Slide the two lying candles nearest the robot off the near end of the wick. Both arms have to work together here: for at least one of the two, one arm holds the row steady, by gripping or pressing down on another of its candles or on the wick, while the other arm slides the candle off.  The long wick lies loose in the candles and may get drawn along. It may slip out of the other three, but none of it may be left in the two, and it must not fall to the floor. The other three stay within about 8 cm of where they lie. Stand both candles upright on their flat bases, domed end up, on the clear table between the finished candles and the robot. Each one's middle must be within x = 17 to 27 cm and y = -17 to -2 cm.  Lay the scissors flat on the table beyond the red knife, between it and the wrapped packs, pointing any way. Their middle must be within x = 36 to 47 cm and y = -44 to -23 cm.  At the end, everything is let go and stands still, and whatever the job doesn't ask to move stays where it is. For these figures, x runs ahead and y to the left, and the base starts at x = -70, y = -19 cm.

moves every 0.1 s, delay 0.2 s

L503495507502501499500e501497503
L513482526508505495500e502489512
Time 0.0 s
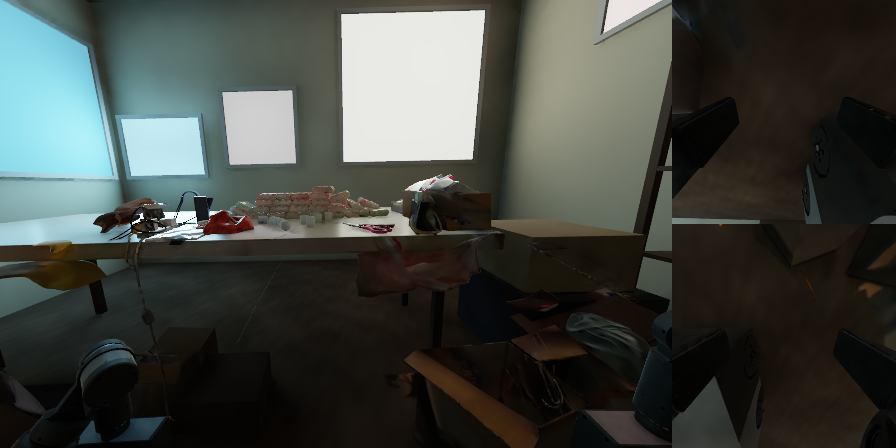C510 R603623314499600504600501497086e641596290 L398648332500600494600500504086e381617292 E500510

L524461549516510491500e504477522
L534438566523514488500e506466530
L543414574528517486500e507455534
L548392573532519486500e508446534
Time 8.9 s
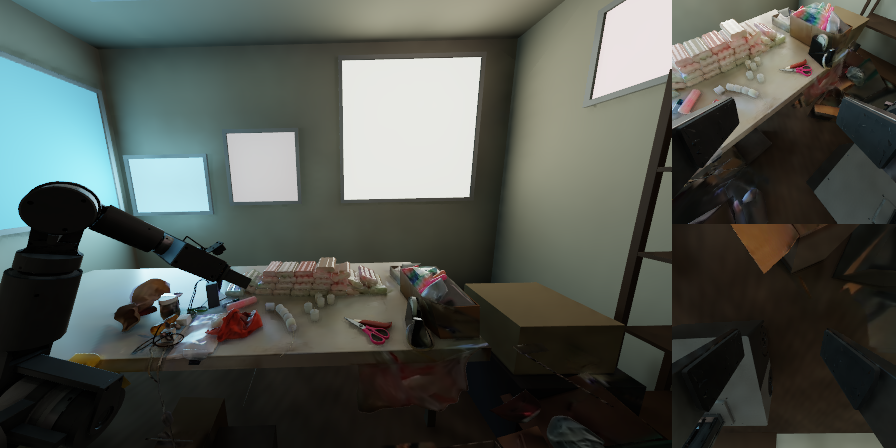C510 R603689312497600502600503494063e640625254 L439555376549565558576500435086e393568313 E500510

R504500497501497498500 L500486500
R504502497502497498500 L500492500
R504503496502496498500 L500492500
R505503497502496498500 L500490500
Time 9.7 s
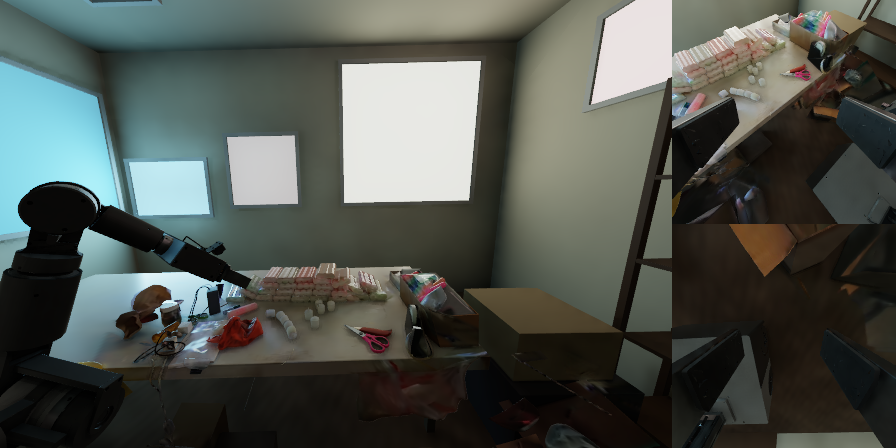C510 R604694314498600502600502494063e640625255 L438555376548565558577500436086e393568312 E500510

R505504496502496498500 L500494500
R505504497501496498500 L500494500
R505504497501497498500 L500495500
R505504496502497498500e500496491 L500494500
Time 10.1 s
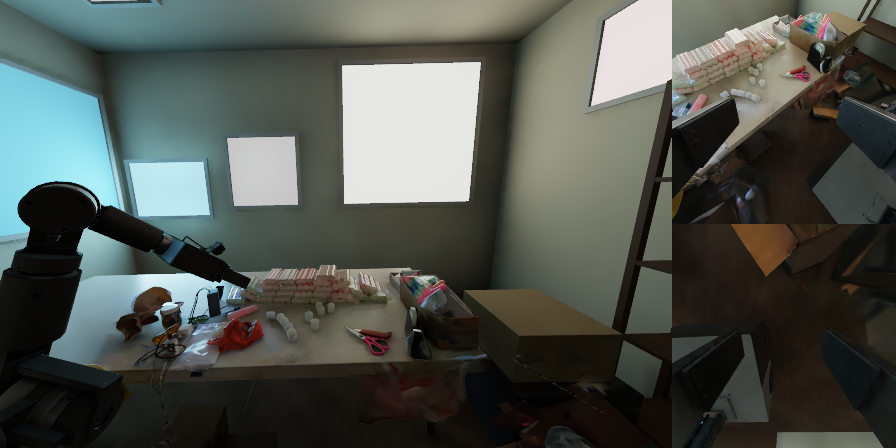C510 R602697312497600502600503493063e637627252 L438556377549565557576500435086e391570314 E500510

R504505497502496498500 L500495500
R504505496502496498500 L500495500
R505505497502496498500 L500496500
R505504497501496498500 L500496500
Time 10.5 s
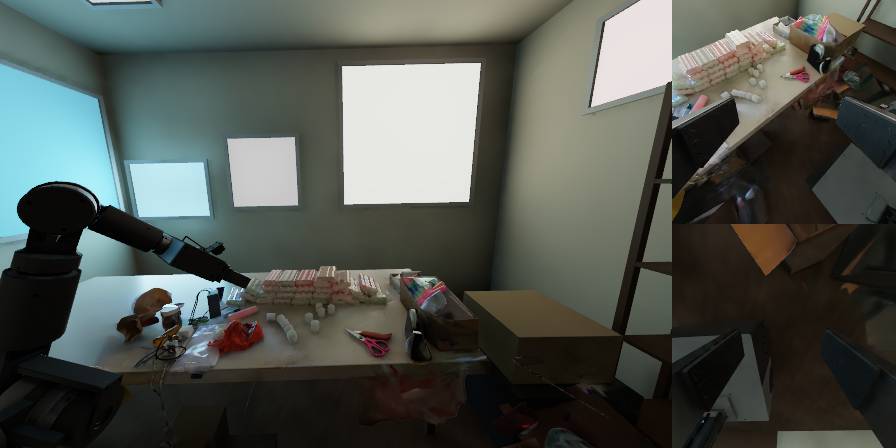C510 R603695311497600502600503493063e638624251 L439553376549565558576500435086e392566312 E500510

R505505497501496498500 L500497500
R505505496502496498500 L500497500
R505505496502496498500 L500497500
R505505497502496498500 L500497500
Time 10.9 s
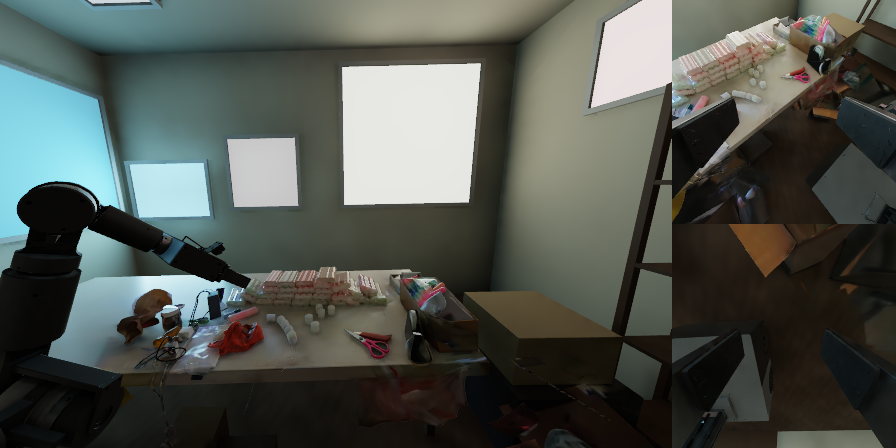C510 R603696312498600502600503493063e638625251 L439553376549565558576500435086e392566312 E500510

R505505497502496498500 L500496500
R505506497502496498500 L500497500
R505505496501496498500 L500497500
R505505496501496498500 L500497500
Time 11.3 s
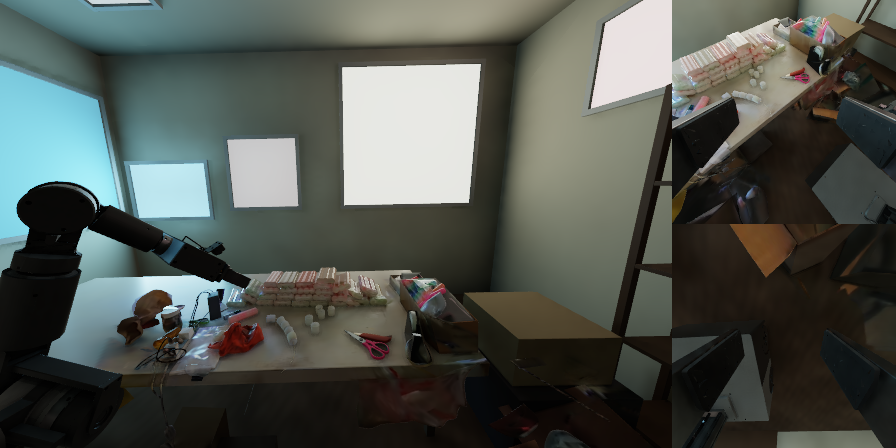C510 R605701312497600502600503494063e640630251 L440558375549565558577500436086e394571311 E500510

R503503498 L500497500
R502501499 L500497500
L500497500
hold
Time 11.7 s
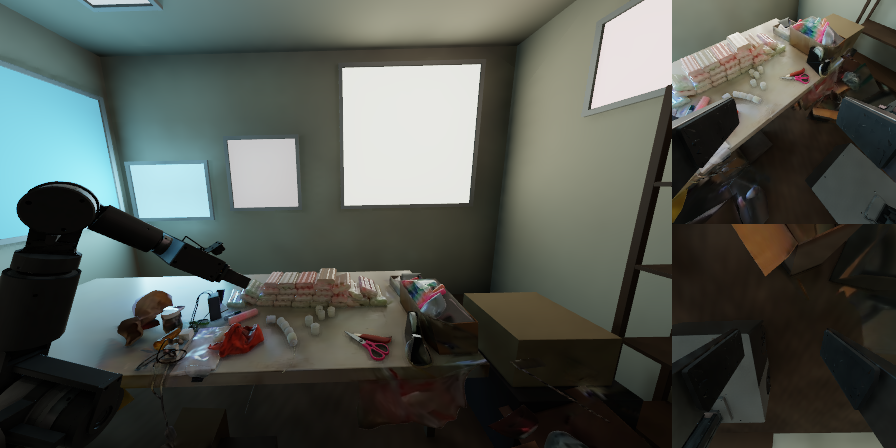C510 R605703311498600503600502496063e640630250 L440558375549565558577500436086e394571311 E500510

hold
hold
hold
E500712
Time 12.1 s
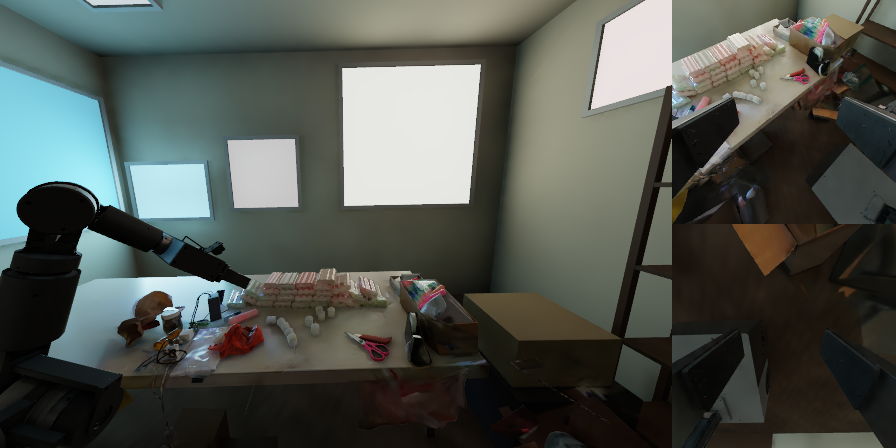C510 R605704311499600503600501497063e640630250 L440558375549565558577500436086e394572311 E500513

E500712
E500669
E500599
E500530
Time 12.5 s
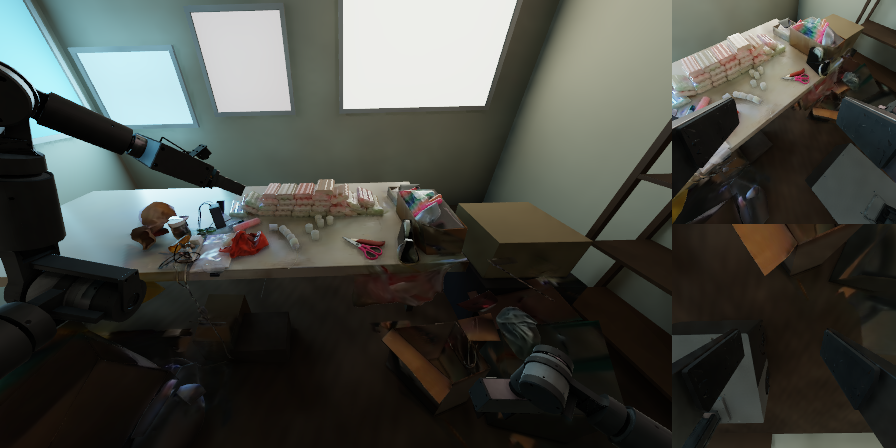C532 R603695306499600503600501498063e638620246 L438549370549565558577500436086e392562306 E500535

hold
hold
R502499501501501500500e502499498
R508499505502503500500e505497497
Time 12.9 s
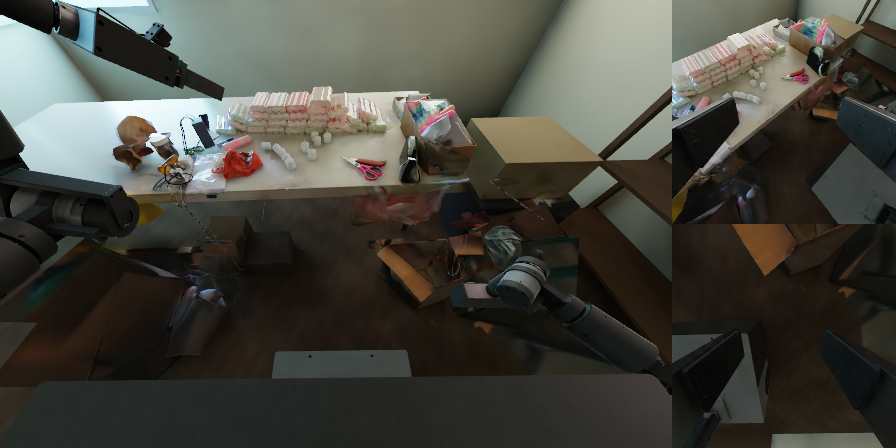C552 R603690306499600503600501498063e638615245 L437543368548565558577500436086e391557304 E500552

R518499509504506499500e508495495
R527497513507508498500e512493492
R536495517509510497500e515490489
R545491521510513496500e518487489
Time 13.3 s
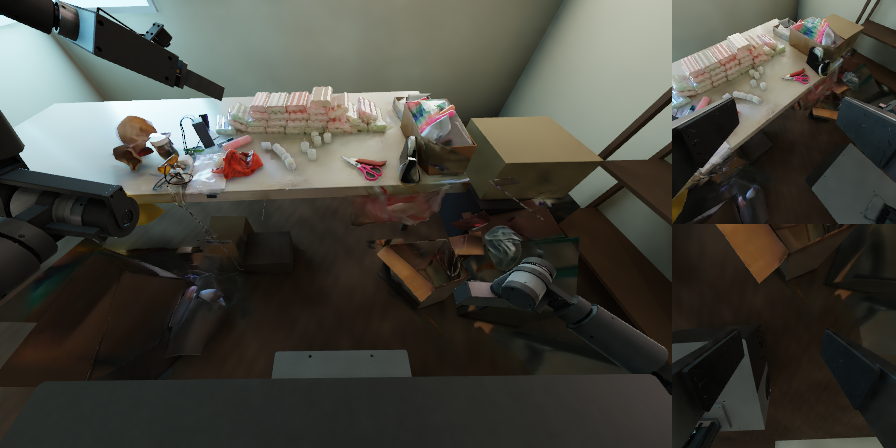C552 R608689308500600508600501493063e641613243 L437543368548565558577500436086e391557304 E500552

R554487525513514495500e520483487
R561480528515514494500e523480484
R567472529517514494500e524476483
R572463531519513494500e525472481
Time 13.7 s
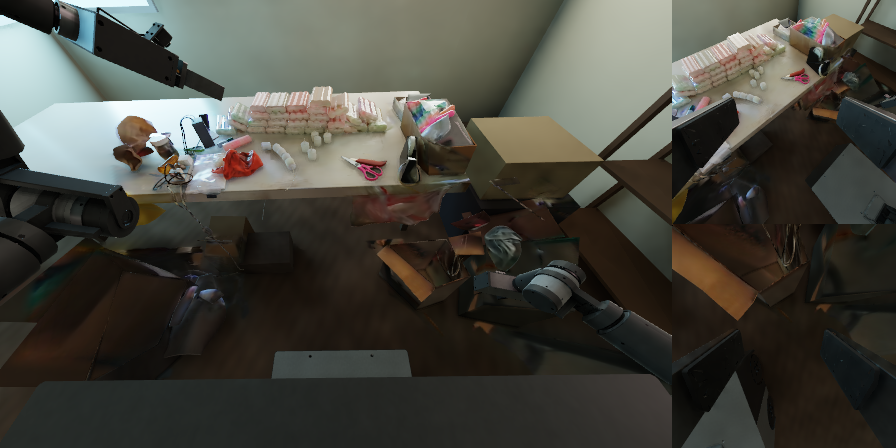C552 R628685319509597524596498473063e649607238 L437543368548565558577500436086e391557304 E500552

R573453531521511493500e525467481
R572442532522510493500e524463481
R567431532523507493500e523459482
R560420532524503493500e521455482
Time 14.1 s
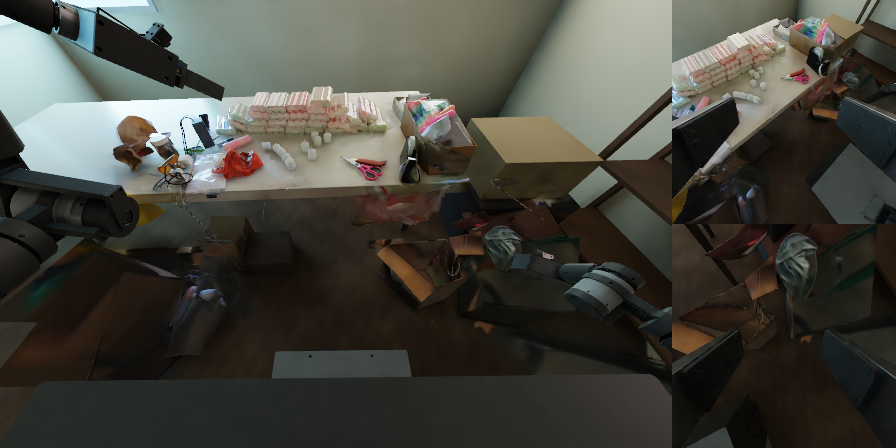C552 R658668332523584548589501455063e659595230 L437543368548565558577500436086e391557304 E500552

R547413531523498493500e519451484
R533406531522494493500e516448488
R516403530520491493500e512445491
R497405528517487494500e508444494
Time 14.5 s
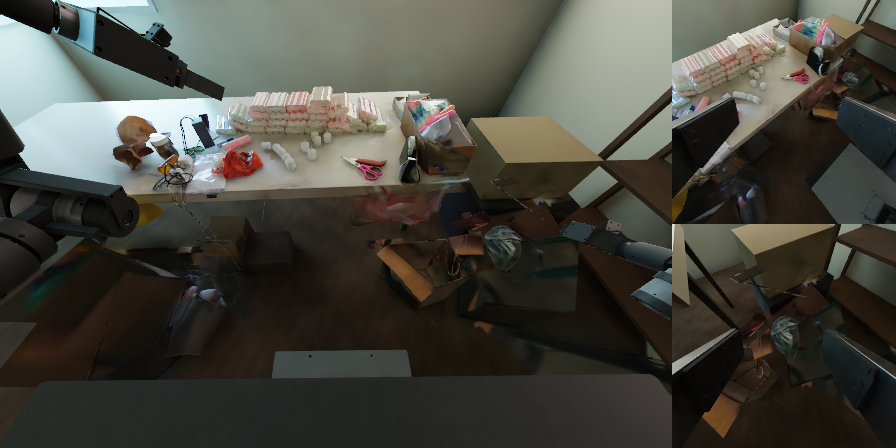C552 R680633347531560574588510454063e667576224 L437543368548565558577500436086e391557304 E500552

R479409526514483494500e504442497
R462418522509479495500e500441500
R447431516504477495500e495441503
R435443510501476496500e491442506
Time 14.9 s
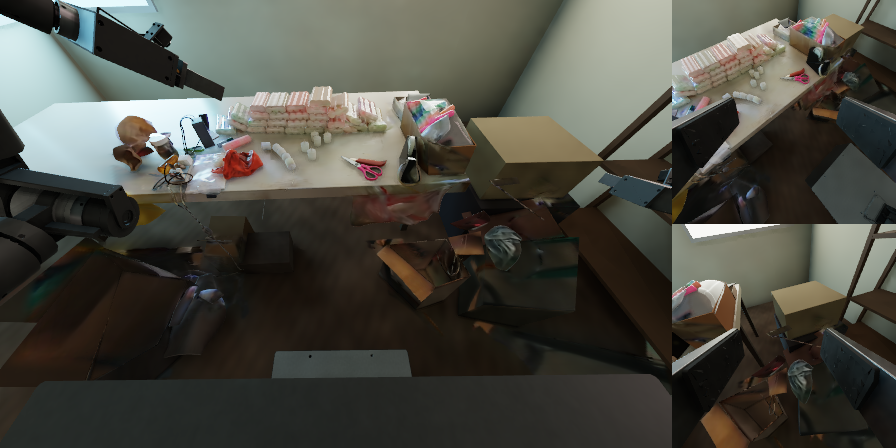C552 R676594358517538591596512477063e670553221 L437543368548565558577500436086e391557304 E500552

R426463502495475495500e487444510
R422477494490475494500e483445513
R423490486486477494500e479448516
R426504478482478493500e477453518
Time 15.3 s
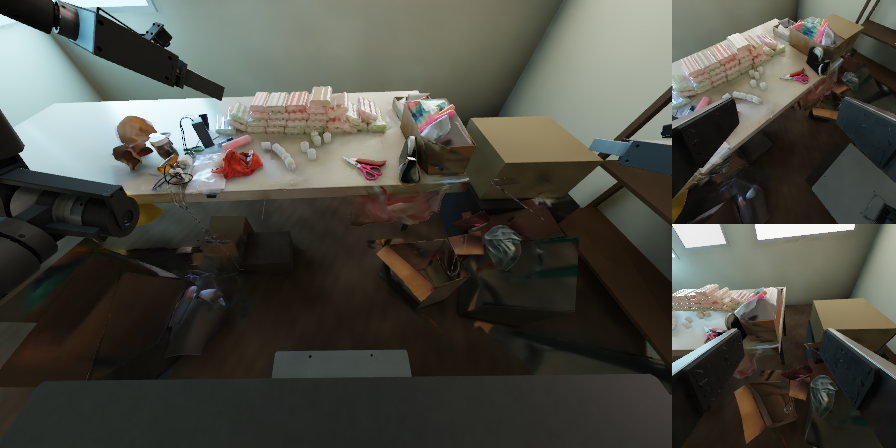C552 R648573361486540591599507512063e666529224 L437543368548565558577500436086e391557304 E500552

R433514470480480492500e474457519
R442521463478483491500e472461520
R452524459477486490500e471465521
R462526456477488488500e470469521
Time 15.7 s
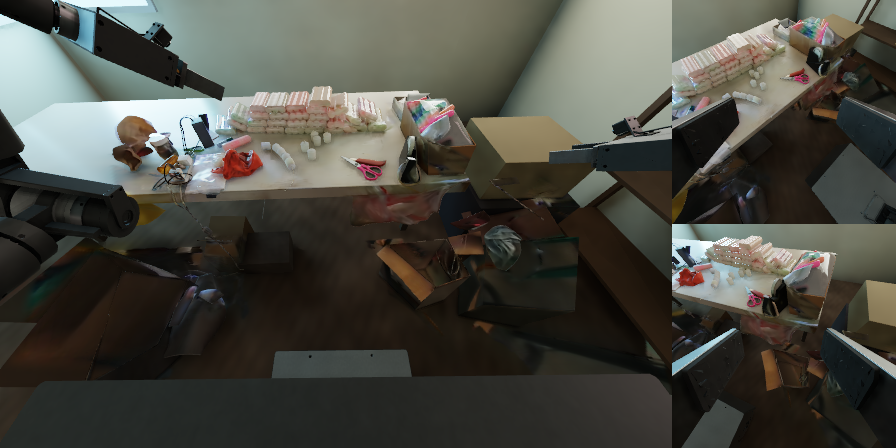C552 R618575350466564569592505540063e656510232 L437543368548565558577500436086e391557304 E500552

R472526454477490487500e470473521
R481524454478492487500e470477520
R489520457479494486500e472481519
R495516461482496486500e474484518
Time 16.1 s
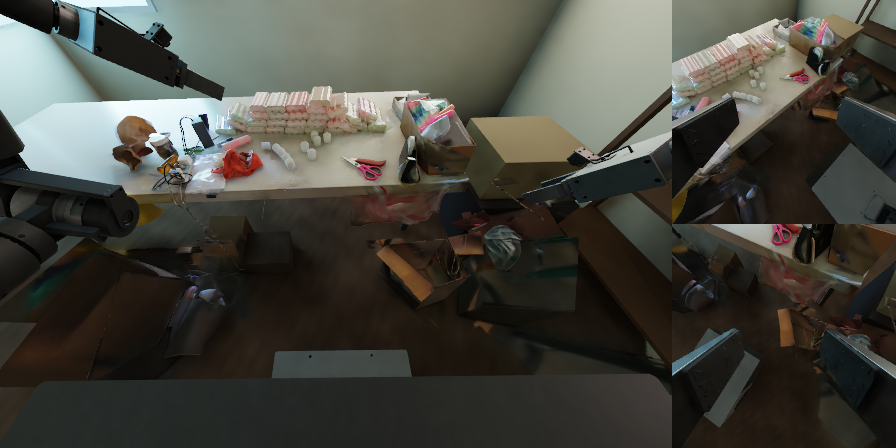C552 R603586331470588538585506553063e644497240 L437543368548565558577500436086e391557304 E500552

R498513464484497487500e476487514
R501509469487498488500e479490513
R503506475489498489500e482492510
R503503481492499491500e485494509
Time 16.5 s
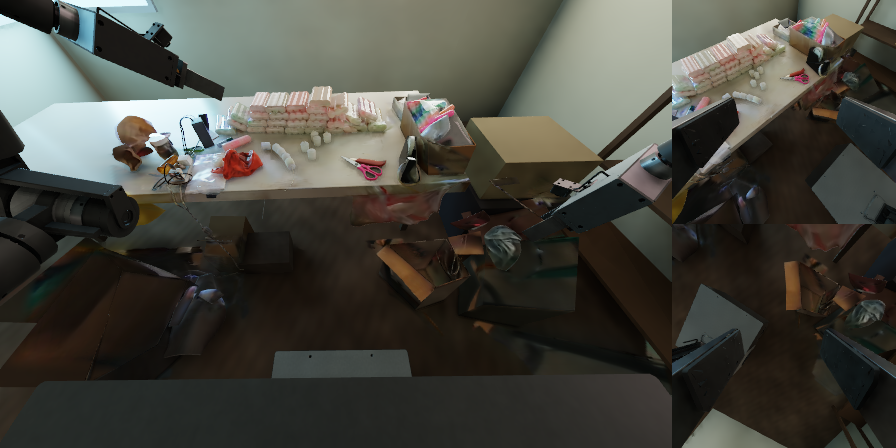C552 R601592315487598512583504556063e633491246 L437543368548565558577500436086e391557304 E500552

R502501486494499494500e490496505
R502501492497499497500e494498503
R501500497e498499501
hold
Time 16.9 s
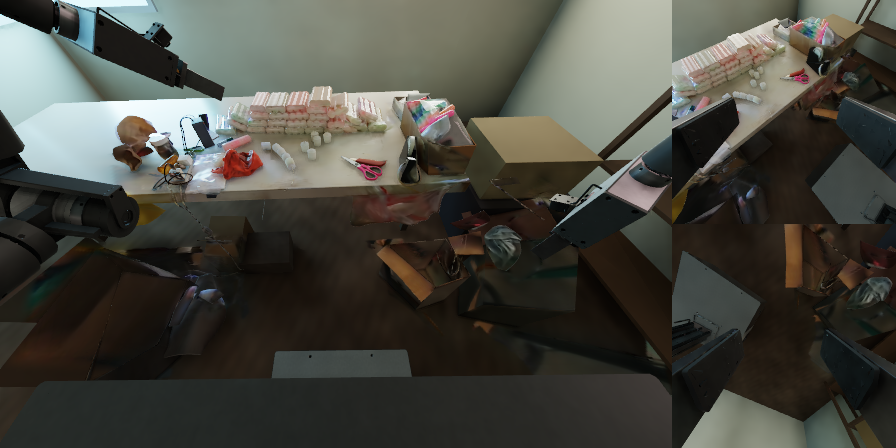C552 R602594307498600501582501557063e628489250 L437543368548565558577500436086e391557304 E500552

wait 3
B505502500
B509504501
B514506501
B517508502
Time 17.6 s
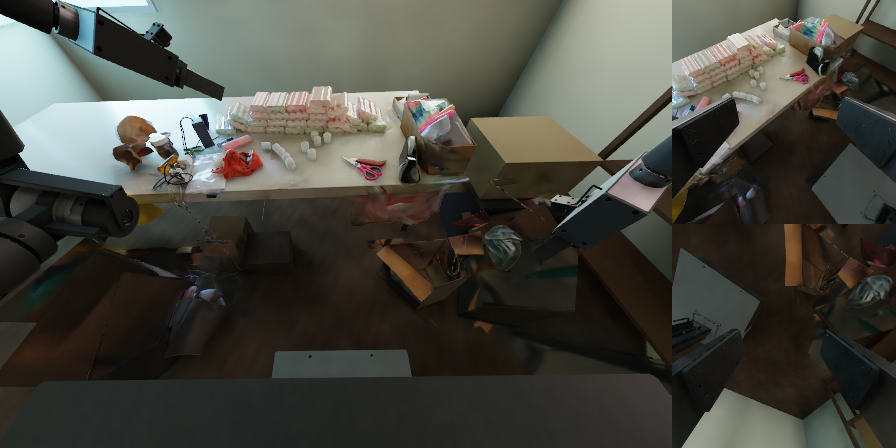C552 R602594307499600501582501557063e627489250 L437543368548565558577500436086e391557305 E500552

B518508502
B518509502
B518508502
B518508502
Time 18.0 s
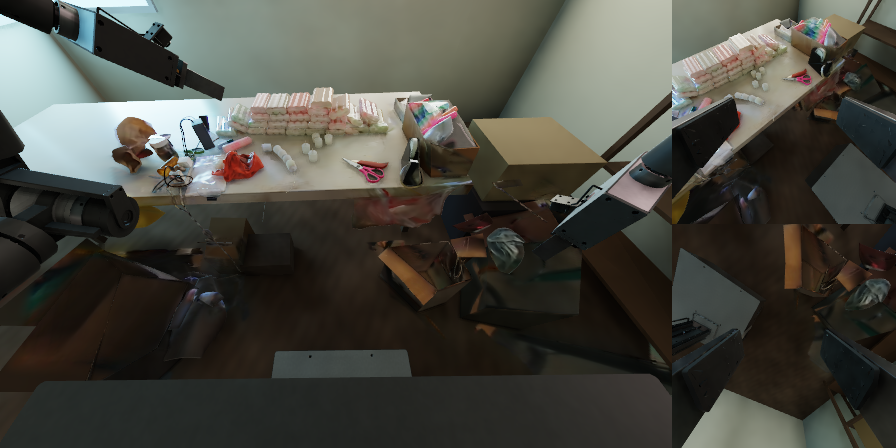C552 R601592307499600501582501557063e627487250 L436542368548565558577500437086e390555304 E500552

B518508503
B518508503
B518508503
B518509502
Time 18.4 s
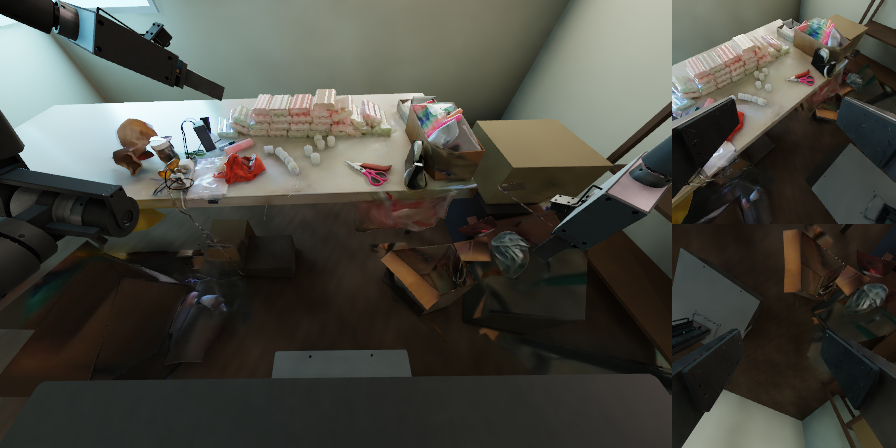C552 R601593306499600501583501556063e626488248 L436543369549565558577500436086e390556305 E500552

B518509502
B518509502
B518508502
B518508503
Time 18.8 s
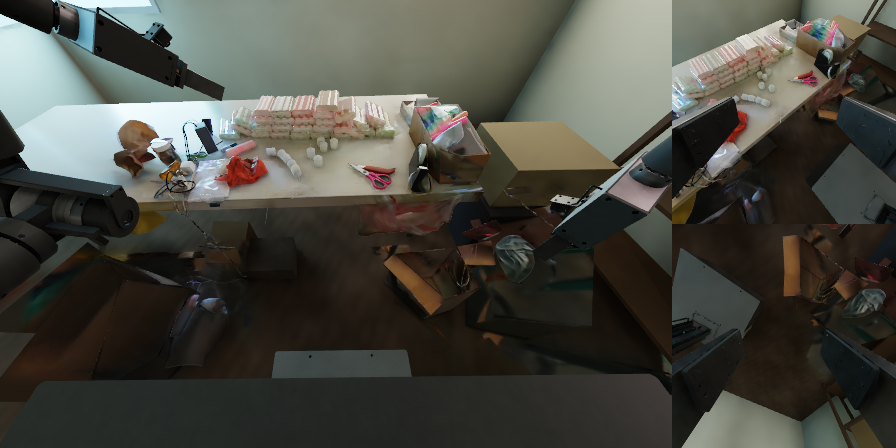C551 R599594307499600501582501557063e624489249 L433543368548565558577500436086e387557304 E500552

B518508503
B518508503
B517508503
B517508502
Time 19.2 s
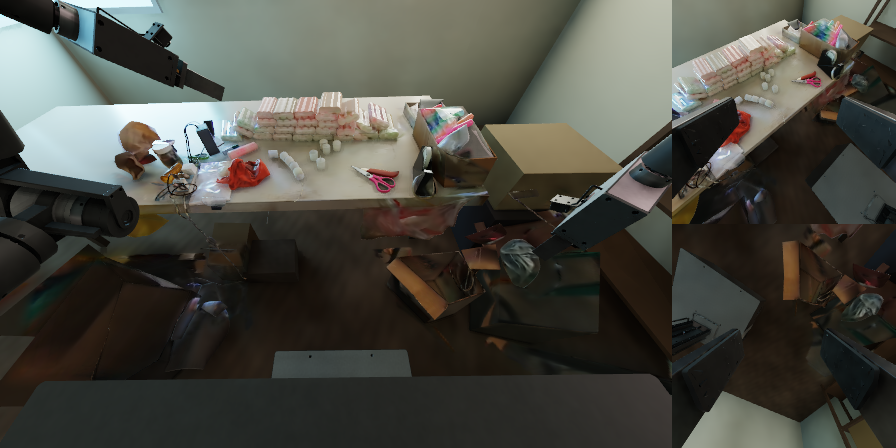C552 R603593309499600501582501557063e628488251 L437543369548565558577500436086e391556305 E500552

B517508502
B518508502
B518508503
B518509503
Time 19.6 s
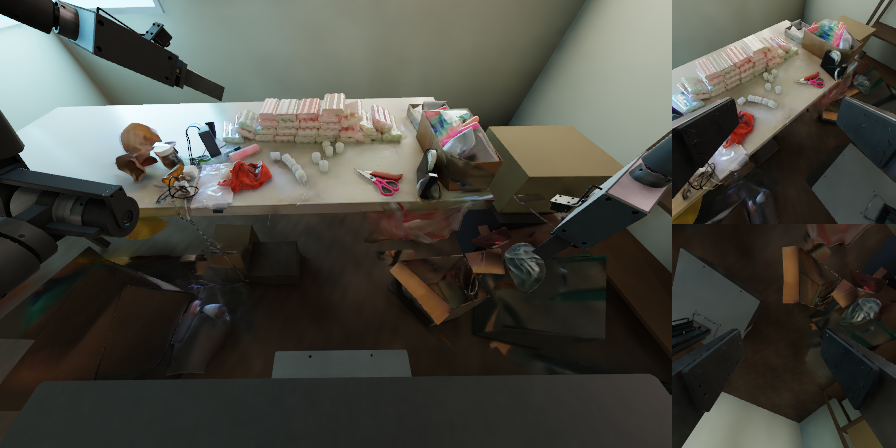C552 R601592306499600501582501557063e627487249 L436541368548565558577500436086e390555304 E500552

B518509503
B518509502
B518508502
B518508502
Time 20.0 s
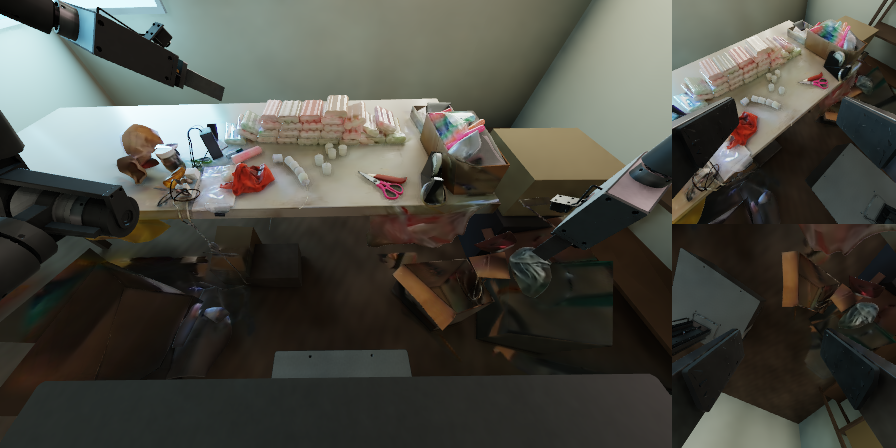C552 R603592306499600501583501556063e627486248 L438541369549565558576500435086e392555306 E500552

B518508503
B518508503
B518508503
B518508502
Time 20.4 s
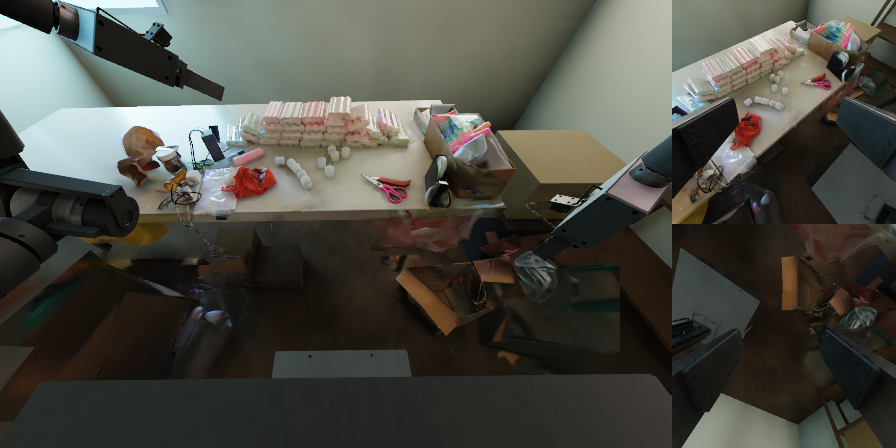C552 R601592308499600501582501557063e626486250 L436541370549565558577500436086e390555306 E500552

B518508502
B518508502
B518509503
B518509503
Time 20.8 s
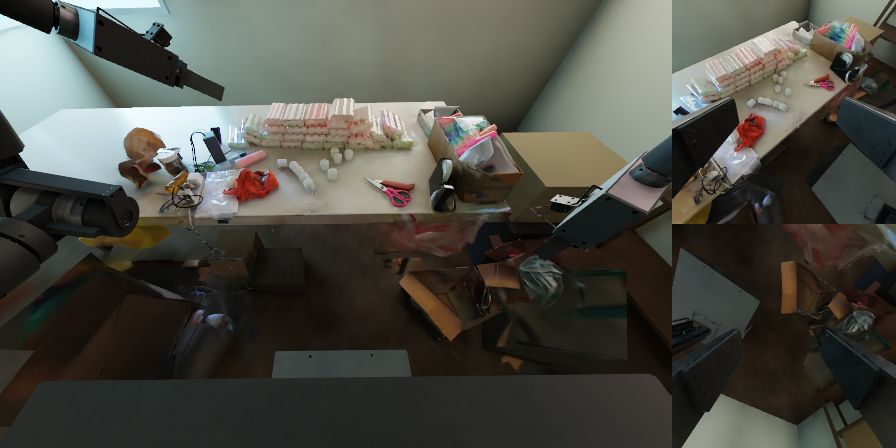C552 R602592307499600501582501557063e627486250 L437541369548565558577500436086e391555305 E500552

B518509503
B518508502
B518508502
B518508503
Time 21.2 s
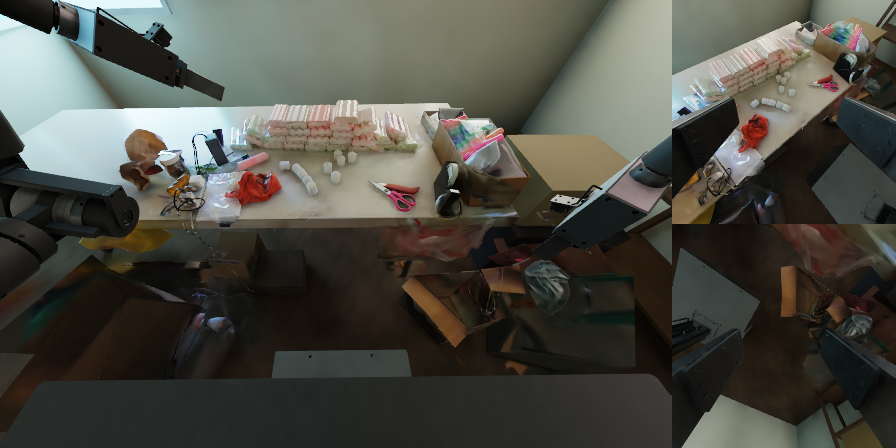C552 R602593311499600501581501558063e628487254 L436542370548565559578500437086e391555306 E500552

B518508503
B518508502
B518508502
B518508502
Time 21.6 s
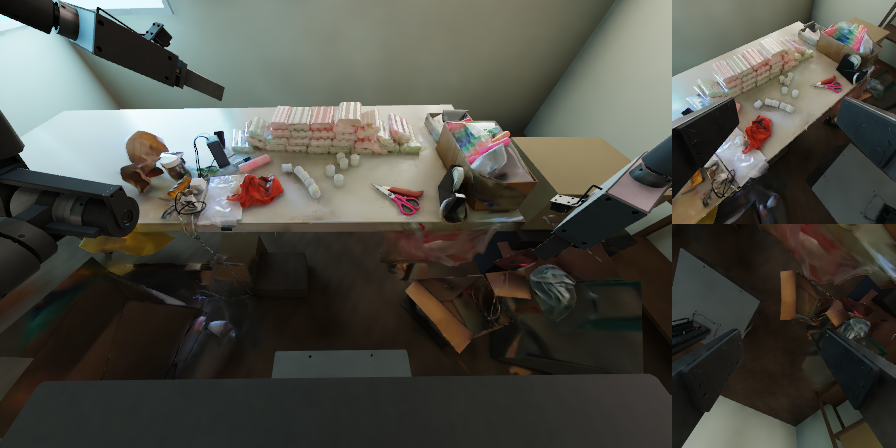C553 R601599306499600501582501557063e626493249 L435548367548565558577500437086e390562302 E500552

B518508503
B518508503
B518508503
B518508503
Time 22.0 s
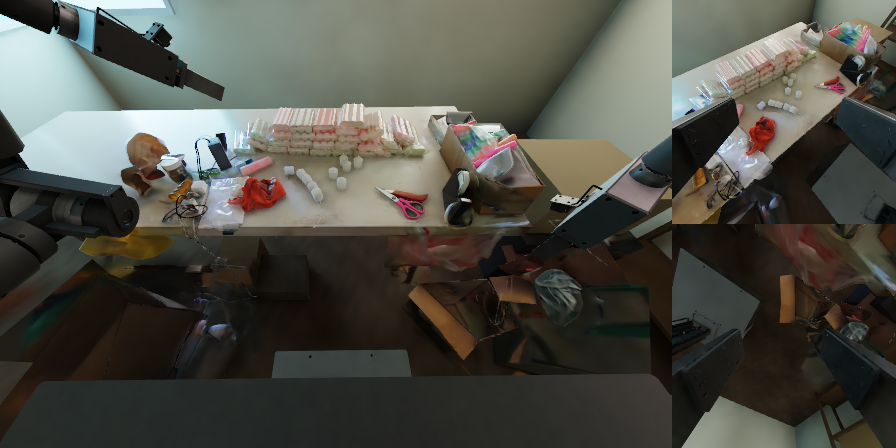C553 R602594309499600501582501557063e628488252 L437543370548565558577500437086e391556306 E500552

B518509502
B518509502
B518509502
B518508503
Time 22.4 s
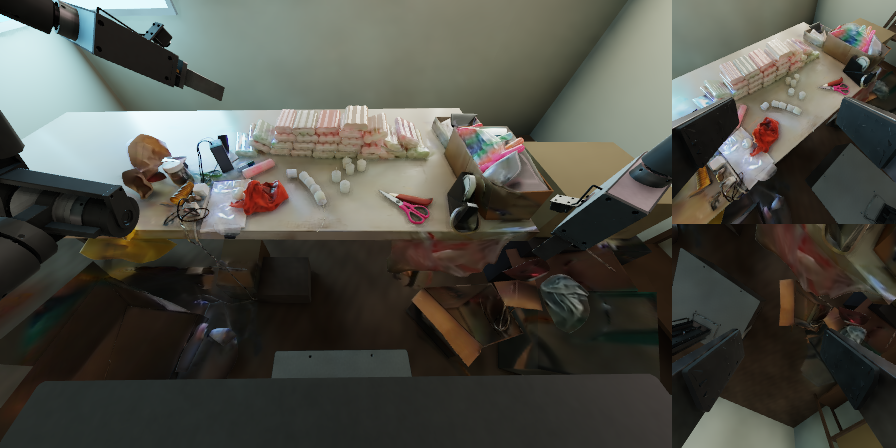C553 R604592305499600501583501556063e629487248 L439542368549565558577500436086e393555304 E500552

B518508503
B518508503
B517508502
B518508502
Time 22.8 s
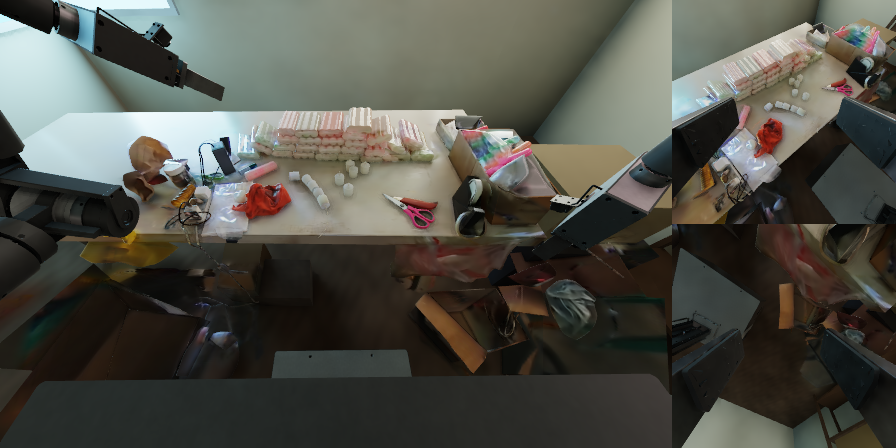C553 R599596302499600501582501557063e624491245 L434546364548565558577500436086e388559300 E500552

B518508502
B518508503
B518508503
B518508503
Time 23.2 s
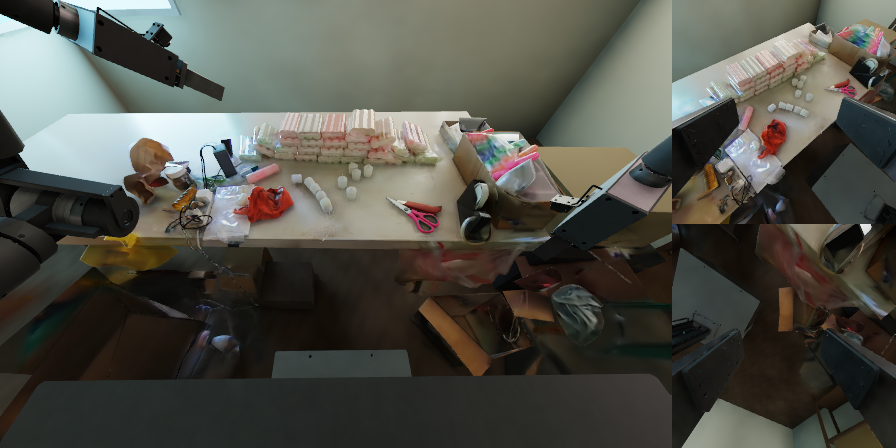C552 R604596305499600501582501557063e630491247 L439545365548565558577500437086e393559301 E500552

B518508502
B518508502
B518509502
B518509503
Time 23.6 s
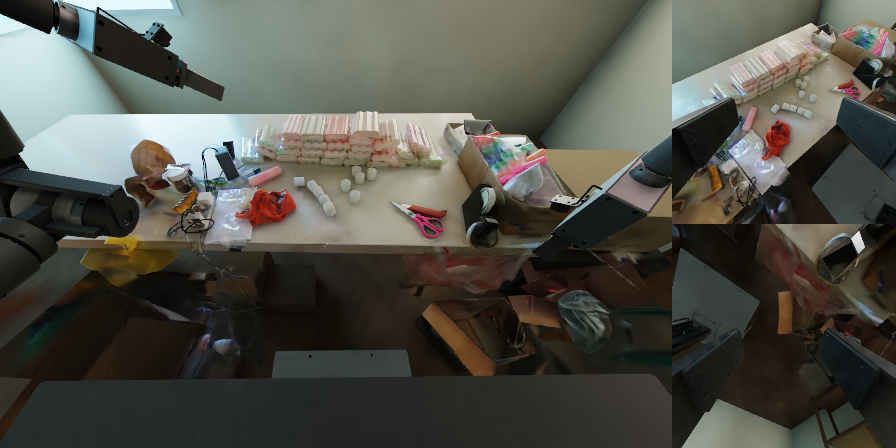C552 R602593308499600501582501558063e628488251 L436543368548565559578500437086e391556304 E500552

B518509503
B518508503
B518508503
B518508502
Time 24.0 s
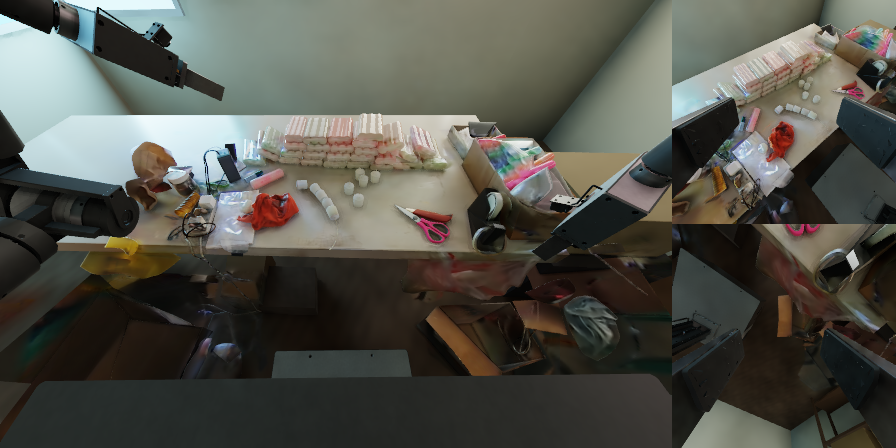C553 R606595307499600501582501557063e631490250 L441545370549565558577500436086e395558306 E500552

B518508502
B518508502
B518508503
B518508503
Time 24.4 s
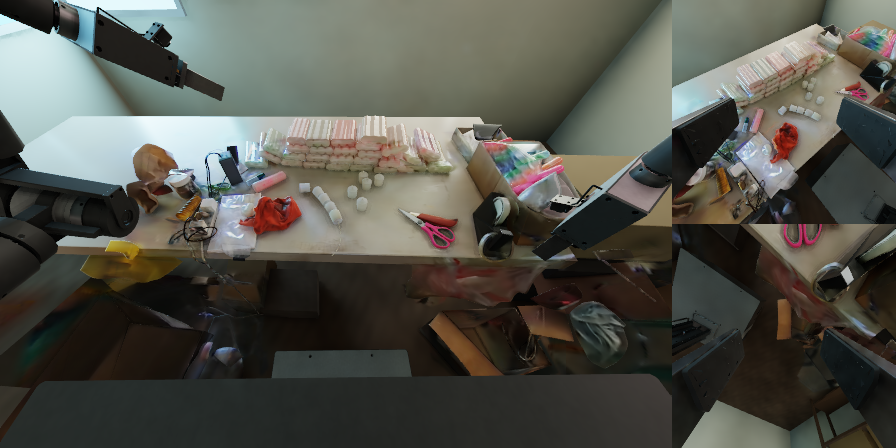C553 R602595307499600501582501557063e627489250 L437544369548565558577500436086e391557305 E500552

B518508502
B518508502
B518508502
B518508503
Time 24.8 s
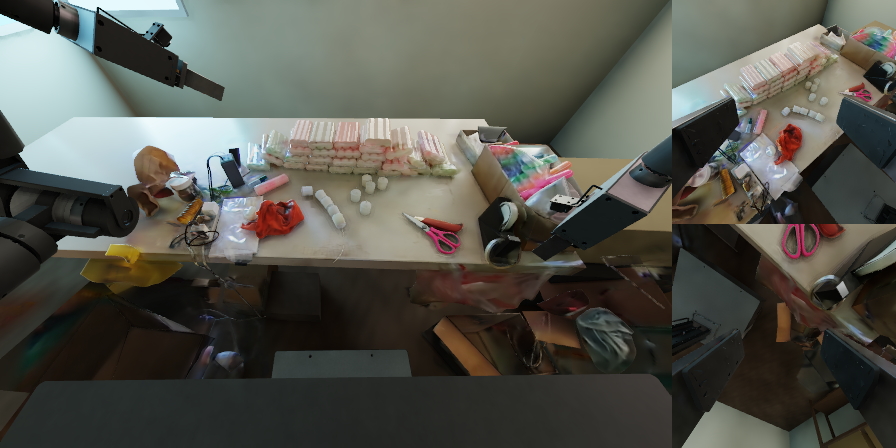C552 R599593305499600501582501557063e623487248 L434542368549565558577500436086e387556304 E500552

B518509503
B518509503
B518509503
B518508503
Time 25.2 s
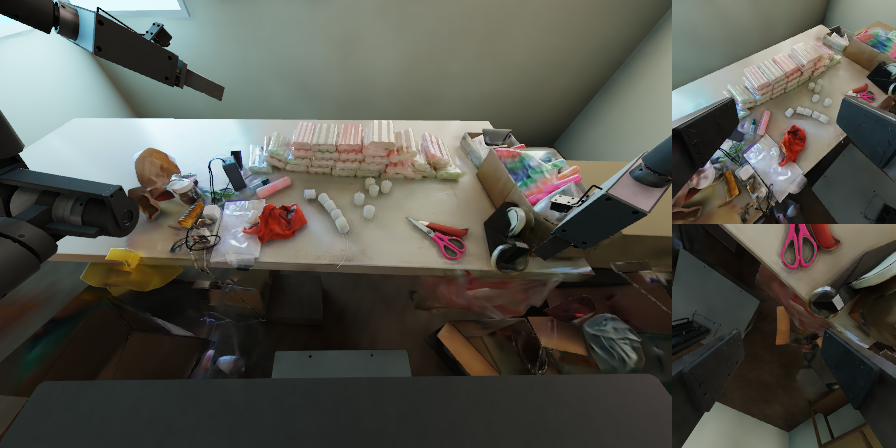C552 R602594308499600501581501558063e628488251 L436543367548565559578500437086e391557303 E500552

B518508502
B518508502
B518508502
B518508502
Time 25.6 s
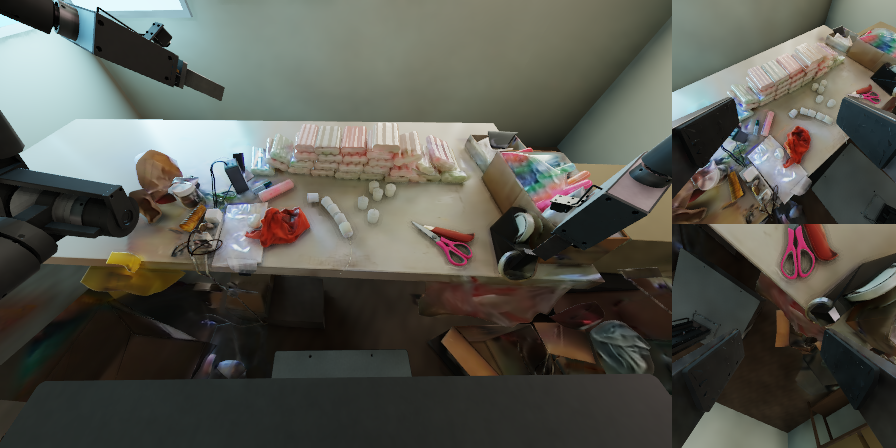C553 R602594304499600501581501558063e627488247 L436543364548565559578500437086e391556299 E500552

B518508503
B517508503
B517508503
B518508503
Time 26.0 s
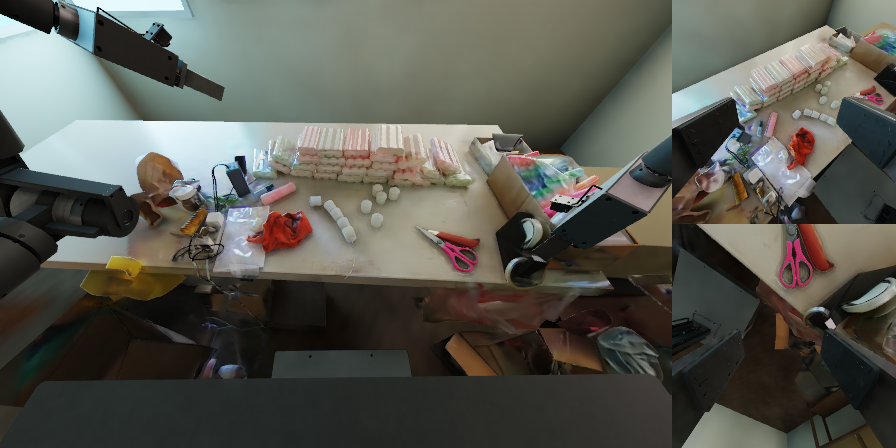C553 R604596307499600501583501556063e628491249 L439545370549565558576500436086e392559306 E500552

B518508502
B518508502
B518508502
B518508502
